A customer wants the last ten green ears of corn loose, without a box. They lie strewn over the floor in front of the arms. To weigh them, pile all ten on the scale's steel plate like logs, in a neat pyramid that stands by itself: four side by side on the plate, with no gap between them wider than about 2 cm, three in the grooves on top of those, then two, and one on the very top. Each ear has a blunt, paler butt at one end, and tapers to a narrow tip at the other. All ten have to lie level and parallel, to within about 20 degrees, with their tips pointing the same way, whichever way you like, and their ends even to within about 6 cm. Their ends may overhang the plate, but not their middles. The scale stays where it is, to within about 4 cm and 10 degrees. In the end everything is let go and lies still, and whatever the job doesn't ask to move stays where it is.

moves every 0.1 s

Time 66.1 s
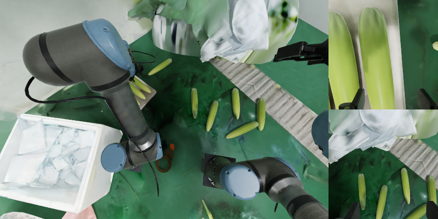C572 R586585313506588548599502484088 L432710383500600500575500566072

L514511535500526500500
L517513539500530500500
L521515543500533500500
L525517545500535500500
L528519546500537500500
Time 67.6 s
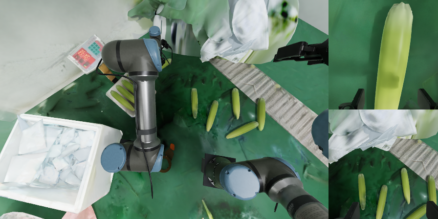C572 R586585313506588548599502484088 L472733432500600501566500425072

L518512509499515500500
L511508505499509500500
L505505501500504500500
L501503500
L500502499
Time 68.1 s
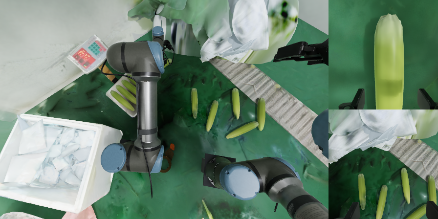C572 R586585313506588548599502484088 L476735434500600500557500418072

hold
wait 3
L500507500
L500513501
L501517501
L501517501
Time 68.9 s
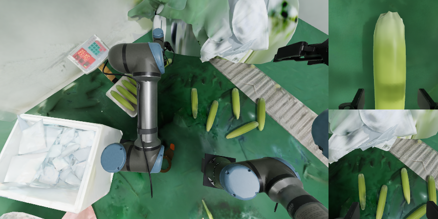C572 R586585313506588548599502484088 L476739434500600500557500418072

L500517501
L500517501
L500516501
L500513500
L500510501
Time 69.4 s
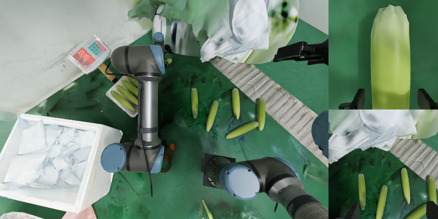C572 R586585313506588548599502484088 L476746434500600500557500418072

L500508501
L500505501500500500492
L500501500500500500492
L500498501500500500484
L500497500500500500491
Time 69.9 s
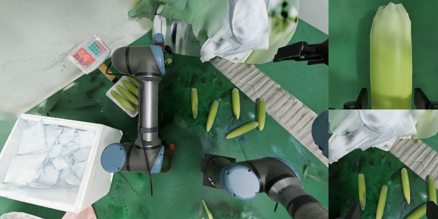C572 R586585313506588548599502484088 L476748434500600500557500418061

L500496500500500500460
L500494501500500500465
L500494501500500500466
L500493501500500500477
L500487502501500500477
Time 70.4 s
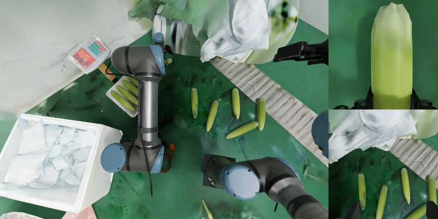C572 R586585313506588548599502484088 L476746434500600500557499418045

L500484501500500500477
L500481501
L500481501
L500480502
L500481501
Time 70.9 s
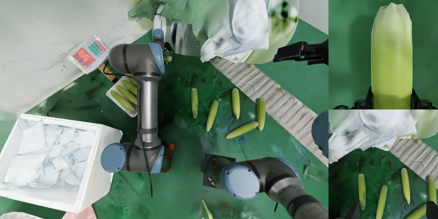C572 R586585313506588548599502484088 L476739434500600499557499418045

L500481501
L500487501
L500493501
L500498501
L500498501
L500498501
L500498501
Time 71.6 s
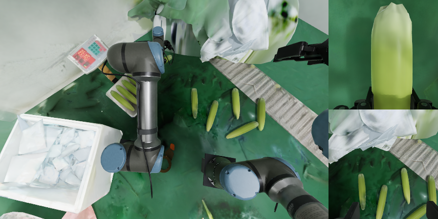C572 R586585313506588548599502484088 L476736434500600499557499418045

hold
hold
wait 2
L494494497500496500490
L479479489501488501490
L458459476501476501490
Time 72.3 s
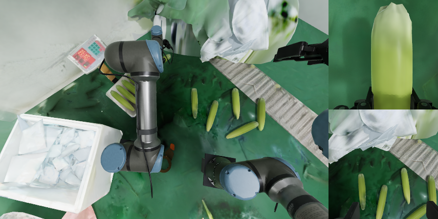C572 R586585313506588548599502484088 L471731432500600500564500423045

L441443462501467501490
L433436449501461500490
L435438439501459500490
L444447435501461500490
L458459443501468500490
